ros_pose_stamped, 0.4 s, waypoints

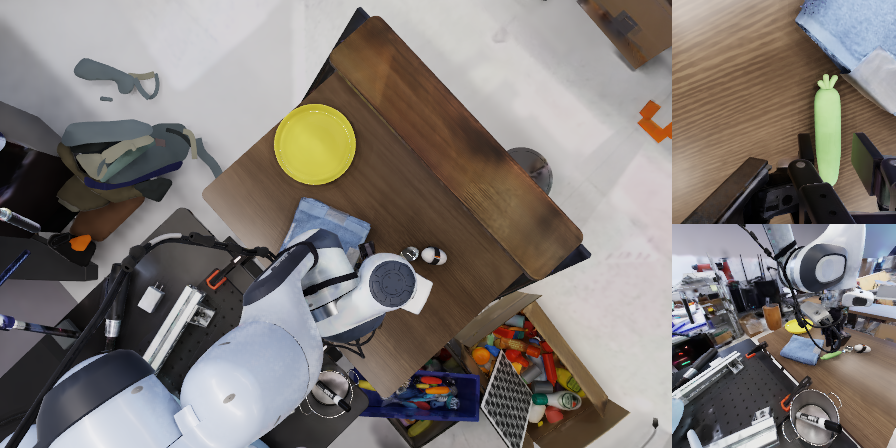R 531 -76 68, -2 0 -100, 39 92 -1, 30. Camera 506 16 1145, 3 4 -100, 74 -67 0
pose: {position: {x: 0.5307, y: -0.0755, z: 0.0677}, orientation: {x: -0.200, y: -0.980, z: 0.001, w: 0.007}}
gripper: {position: 0.0298}

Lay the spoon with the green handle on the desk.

pose: {position: {x: 0.5461, y: -0.0773, z: 0.0254}, orientation: {x: -0.172, y: -0.985, z: 0.001, w: 0.002}}
gripper: {position: 0.0475}
